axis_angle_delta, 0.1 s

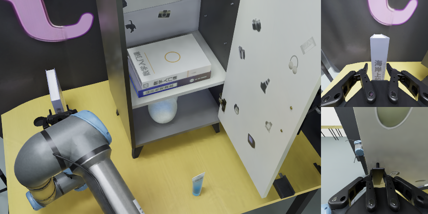R 268 -223 557, -2 82 -57, 100 3 0, 33. L 810 403 161, 98 3 -21, 3 -100 0, 62. Camera -190 322 1307, 60 -20 -77, -32 -95 0

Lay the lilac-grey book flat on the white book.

right position: 0.0 0.0 0.0; gripper: 0.0
left position: 0.9 0.0 -0.1; rotation: -0.64 0.10 -0.76 0.2; gripper: 5.8
